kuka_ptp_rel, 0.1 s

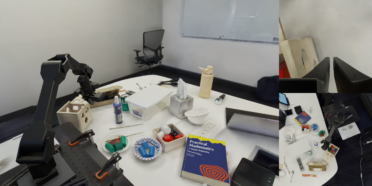R joints 44 140 108 -44 2 24, 375 354 155, 19 13 -97, 35 -94 -5, 4. Camera -28 -481 644, 63 64 -44, 70 -71 -3

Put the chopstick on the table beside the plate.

PTP_REL {A1 -2.56, A2 -1.47, A3 -3.86, A4 1.72, A5 0.14, A6 2.03}
GRIP(8.6)
